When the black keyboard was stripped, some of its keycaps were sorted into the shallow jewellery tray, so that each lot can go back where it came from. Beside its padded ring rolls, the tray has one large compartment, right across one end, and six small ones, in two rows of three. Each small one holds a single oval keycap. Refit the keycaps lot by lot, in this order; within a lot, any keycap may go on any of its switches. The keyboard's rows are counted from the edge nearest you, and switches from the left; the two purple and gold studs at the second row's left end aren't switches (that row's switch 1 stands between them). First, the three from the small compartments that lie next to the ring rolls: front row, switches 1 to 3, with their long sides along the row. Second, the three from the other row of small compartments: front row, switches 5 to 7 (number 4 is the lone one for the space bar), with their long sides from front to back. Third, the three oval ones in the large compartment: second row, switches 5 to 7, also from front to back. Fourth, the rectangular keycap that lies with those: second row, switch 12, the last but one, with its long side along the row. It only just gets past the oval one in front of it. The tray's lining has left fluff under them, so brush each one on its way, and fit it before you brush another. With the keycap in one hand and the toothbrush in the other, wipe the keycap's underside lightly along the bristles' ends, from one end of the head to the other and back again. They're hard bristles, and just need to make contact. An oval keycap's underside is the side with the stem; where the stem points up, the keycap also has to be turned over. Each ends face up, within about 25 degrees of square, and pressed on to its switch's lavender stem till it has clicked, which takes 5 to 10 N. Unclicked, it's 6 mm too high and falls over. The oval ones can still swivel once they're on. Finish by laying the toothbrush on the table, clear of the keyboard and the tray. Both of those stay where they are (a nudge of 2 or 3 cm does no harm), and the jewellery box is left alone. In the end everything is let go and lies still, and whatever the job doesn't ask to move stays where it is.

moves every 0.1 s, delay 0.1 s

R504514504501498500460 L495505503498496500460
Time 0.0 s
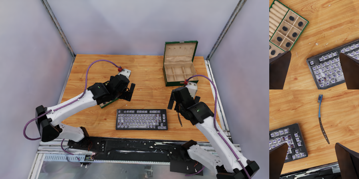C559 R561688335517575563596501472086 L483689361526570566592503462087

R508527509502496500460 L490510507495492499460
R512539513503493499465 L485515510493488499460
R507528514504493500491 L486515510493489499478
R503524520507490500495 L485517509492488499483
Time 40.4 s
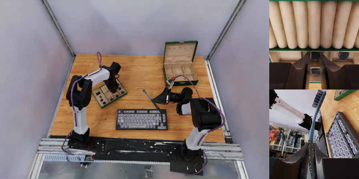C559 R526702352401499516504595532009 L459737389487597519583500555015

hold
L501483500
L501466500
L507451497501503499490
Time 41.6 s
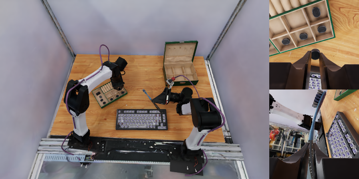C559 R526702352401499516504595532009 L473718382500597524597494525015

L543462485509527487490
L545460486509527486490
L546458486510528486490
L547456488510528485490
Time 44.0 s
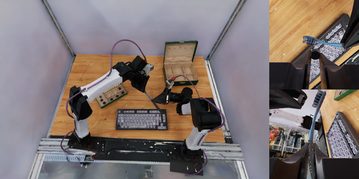C559 R526702352401499516504595532009 L512694365548586518572474436015

L508489497500502495490
L508488497500502495490
L507489497500502495490
L506491498500501496490
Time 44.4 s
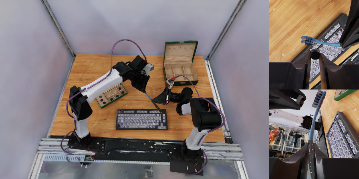C559 R526702352401499516504595532009 L513693364549585517571472435015

L503495499
L502496500
L501496501
L501496501
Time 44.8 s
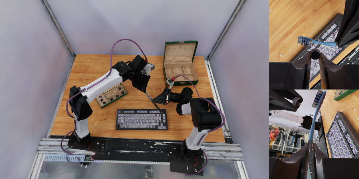C559 R526702352401499516504595532009 L514692364551585516570471434015

L501496501
L501497501
L501497501
L501497501
L500497501
L500497501
L500498501
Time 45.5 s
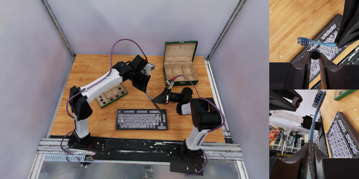C559 R526702352401499516504595532009 L515692364551584516569470434015

L500498500
hold
L499498500
hold
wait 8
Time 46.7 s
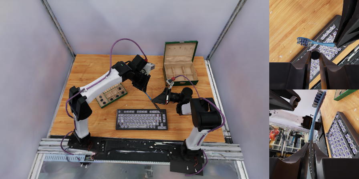C559 R526702352401499516504595532009 L515691364552584517569470434015

hold
L500506503501504502490
L501510505502507503490
L502513506502509504490
L502516507502510505490
L502519505500508505490
L501525503498506506490
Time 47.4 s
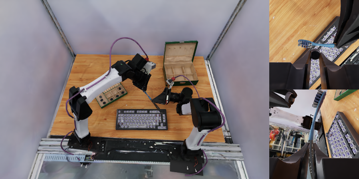C559 R526702352401499516504595532009 L515690365553583518566473430015

L500528501496505506490
L500528500495504506490
L500528500495503506490
L500526499495503506490
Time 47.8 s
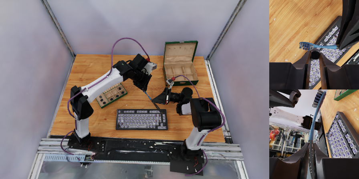C559 R526702352401499516504595532009 L516691366552583517565474428015

L500523499495503505490
L499521499496503505490
L499520499496503505490
L499520499496503504490
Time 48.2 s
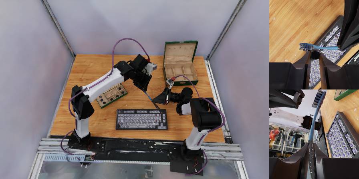C559 R526702352401499516504595532009 L516693366551584517565475428015

L499518499496503504490
L499511498497502503490
L498505498
L498501499
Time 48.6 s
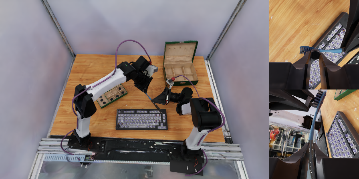C559 R526702352401499516504595532009 L516697366549586513564475427015

hold
hold
L497501501503506501490
L494502502507512502490
L493502504510517503490
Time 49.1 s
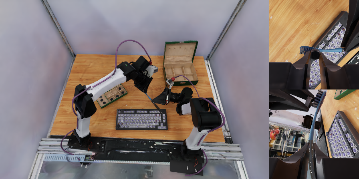C559 R526702352401499515504595532009 L516698365549586512561475425015

L492503506513520504490
L492503508514521505490
L492503508515522505490
L492502509515522505490
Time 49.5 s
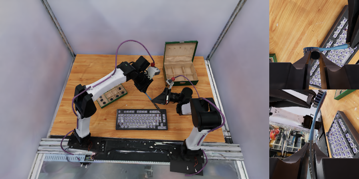C559 R526702352401499515504595532009 L515698366549586511547485413015

L493502509515522505490
L494502507511516504490
L495502506508509503490
L496501504505504502490
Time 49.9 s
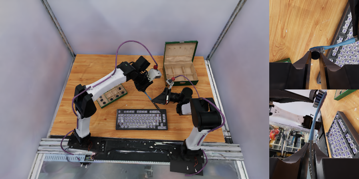C559 R526702352401499516504595532009 L514698368549587511529496404015

L496501503503501501490
L496501503
L496501502
L496501502
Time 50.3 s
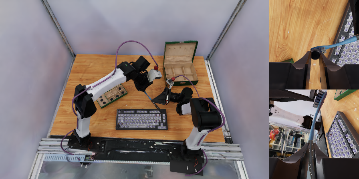C559 R526702352401499516504595532009 L514698368549587511526498403015

L496501502
L496501502
L497500502
L497500501
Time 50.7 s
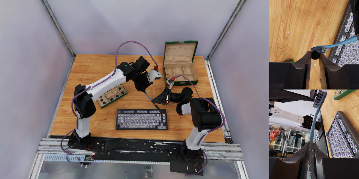C559 R526702352401499516504595531009 L513699369549587512526499403015

L499499501
hold
hold
hold
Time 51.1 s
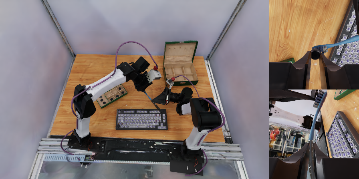C559 R526702352401499516504595531009 L513699369548587513526500404015

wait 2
L499499502503506501490
L499498505507512502490
L499499504507512502490
L499499503505509501490
L500499499499499500490
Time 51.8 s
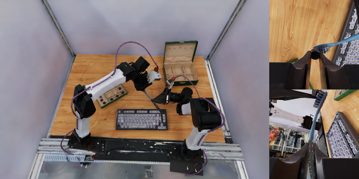C559 R526702352401499516504595532009 L513699370548587513519504402015

L501499496494491498490
L502499494490484497490
L503499492487479496490
L504499491485477496490
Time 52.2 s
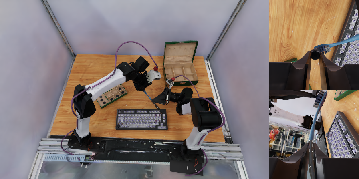C559 R526702352401499516504595532009 L512699370547587514525501403015

L505498489484476495490
L507498488484476495490
L508498487483476494490
L510497486483477494490
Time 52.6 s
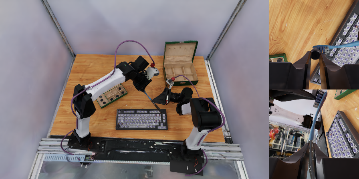C559 R526702352401499515504594533009 L512699369547587515546490412015

L511497485483477494490
L510497487486483495490
L509497489490489496490
L508497490493495497490
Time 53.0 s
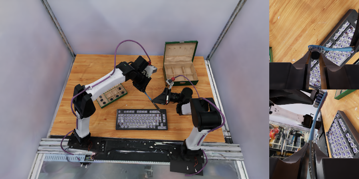C559 R526702352401499515504594533009 L513699367547587515562480425015

L508497491495498497490
L508498491496500497490
L507498492496500497490
L507498492497501498490
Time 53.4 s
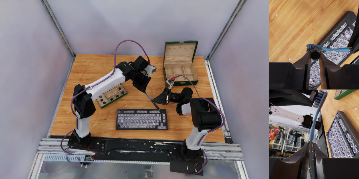C559 R526702352401499515504595532009 L514698367547587515565477428015

L506498494498501498490
L504498497
L503498498
L502499499
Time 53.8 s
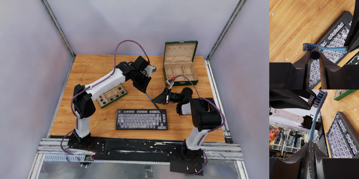C559 R526702352401499516504595532009 L514698366548587513565474429015

L502499500
L502499500
L502499500
L502499500
L502499500
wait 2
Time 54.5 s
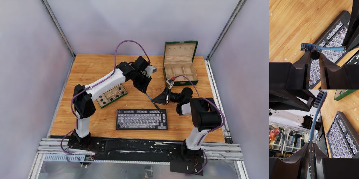C559 R526702352401499516504595532009 L515698365549587512565474429015

L500499502
L500500503
L500500502499498500490
L500500501498496499490
L500487497495489496490
L499475492493483493490
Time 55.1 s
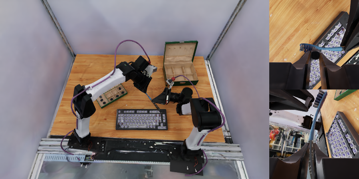C559 R526702352401499516504595532009 L515697365549586513565473429015

L491483482497491495490
L481491473502501498490
L478498472505507500490
L478507472508513502490
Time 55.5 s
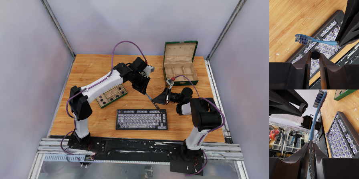C559 R526702352401499516504595532009 L513695360550586512570469435015

L479515476511517503490
L481518480510516503490
L479518479511518504490
L479516480513519503490
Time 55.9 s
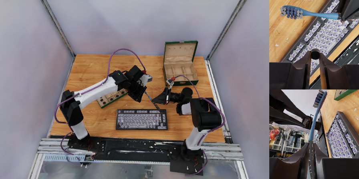C559 R526702352401499516504595532009 L506700350548587508561474425015

L480514483513517503490
L478516480513518503490
L478517481514519503490
L479518484513516504490
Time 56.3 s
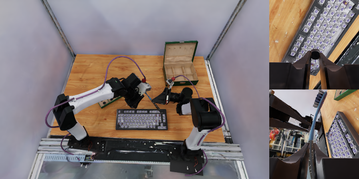C559 R526702352401499516504595532009 L500705342546589506548481414015

L477519482513518505490
L477520482513518505490
L478520484512516504490
L476521482512517505490
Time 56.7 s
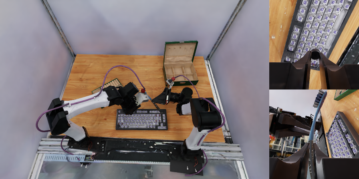C559 R526702352401499516504595532009 L494711334543590505532490406015

L476521482513518504490
L479520485512516504490
L479520486511515505490
L483518490510513505490
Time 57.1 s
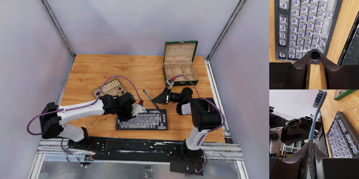C559 R526702352401499516504595532009 L487716326540592504515498401015

L483519491509511505490
L483518493508510505490
L486514496507507504490
L489514500506505504490
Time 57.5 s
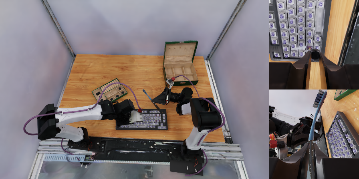C559 R526702352401499516504595532009 L483720321536593504504503400015

L491514502505503504490
L491515503503502505490
L491516502503501506490
L491518501502501507490
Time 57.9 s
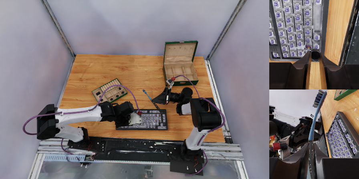C559 R526702352401499516504595532009 L482722321535594505501505400015

L490520501502501507490
L490517502502501506490
L490514502502501505490
L492511503502501504490
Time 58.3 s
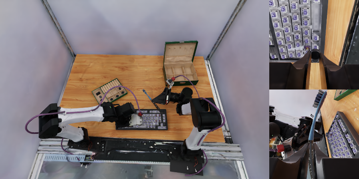C559 R526702352401499516504595532009 L482724320532595504500505400015

L492511503502501504490
L492511503502501504490
L492510503502501504490
L493509502502500503490
L495506502
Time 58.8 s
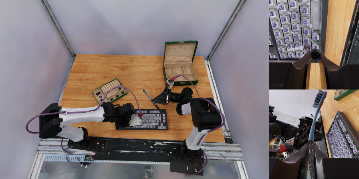C559 R526702352401499516504595532009 L481726320530595505499505400015

L497503502
L500500501
hold
hold
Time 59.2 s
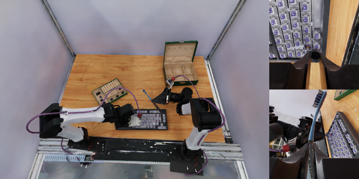C559 R526702352401499516504595532009 L480727321529596506499507400015

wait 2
L498506499499500503490
L496512498498500506490
L497515498498500505490
L498515499499500503490
L496514498499500503490
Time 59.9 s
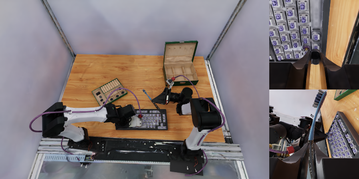C559 R526702352401499516504595532009 L479730320525597504499505400015

L493516498498500505490
L488519496497500507490
L484523495497500509490
L480525493496500510490
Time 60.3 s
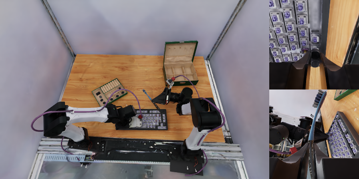C559 R526702352401499516504595532009 L479732320524597504498505400015

L476526491496500512490
L476526491496500512490
L476525491496500512490
L484516495497500507490
L492507498499500503490
L496503499499500502490
L500501499500500500490
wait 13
L499499500499500501514
L499497500499500501512
L499494500499500501511
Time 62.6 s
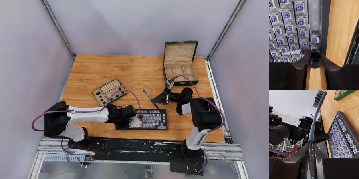C559 R526702352401499516504595532009 L479732320524597504498505400020

L499492499
L499477502499497501500
L499463506499494500500
L499463516500486499500
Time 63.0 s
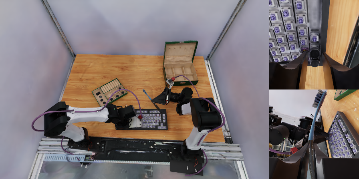C559 R526702352401499516504595532009 L479731320522597504498504400026

L495471525499478499500
L489485530498472501500
L488492531498470501500
L491494531498470501500
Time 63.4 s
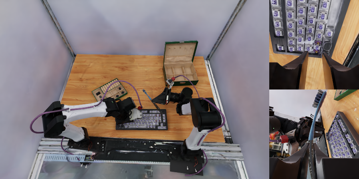C559 R526702352401499516504595532009 L479724328524597508516505401026

L493495531498469500500
L495495533498469500500
L495495533499468499500
L496495534499468499500
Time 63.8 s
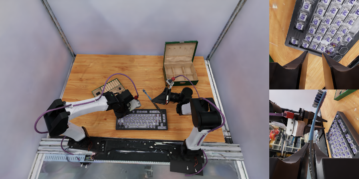C559 R526702352401499516504595532009 L477724337520597513542503409026

L495495534499468499500
L497494535499468499500
L496494535500468499500
L495494534500468499500
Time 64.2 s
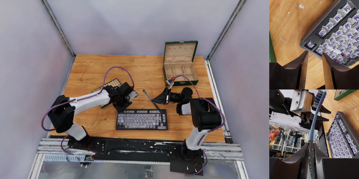C559 R526702352401499516504595532009 L476724347516597518566502425026

L494495534499468499500
L494495534499468499500
L493495534499467499500
L492495533499467500500
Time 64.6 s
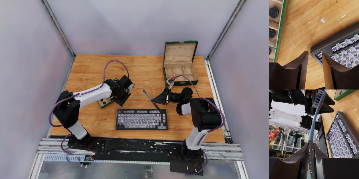C559 R526702352401499516504595532009 L475724357512597522584501446026

L491495533499467500500
L491495533499467500500
L490496532499467500500
L490496532498467501500
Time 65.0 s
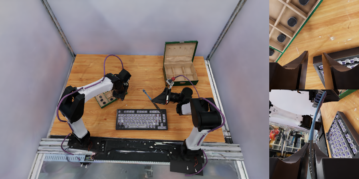C559 R526702352401499516504595532009 L474724367507597524596500472026

L490496532498467501500
L489496532498467501500
L488496530498467501500
L487496529498467501500
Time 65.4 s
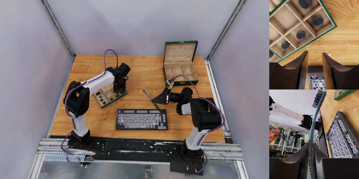C559 R526702352401499516504595532009 L474724378501597524600499500026

L487496530498466501500
L487498528498467502500
L486499525498469502500
L486499518498474502500
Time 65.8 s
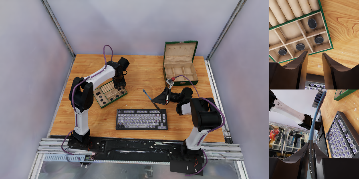C559 R526702352401499516504595532009 L473724388496597523596498528026

L487502512498480502500
L488504509498484503500
L490505507499487503500
L490506507499489503500
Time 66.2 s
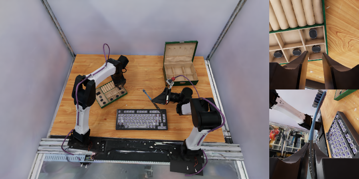C559 R526702352401499516504595532009 L472726393492597521590498543026

L490505507499489502500
L490504508499490502500
L490504509500490502500
L491502508500491502500
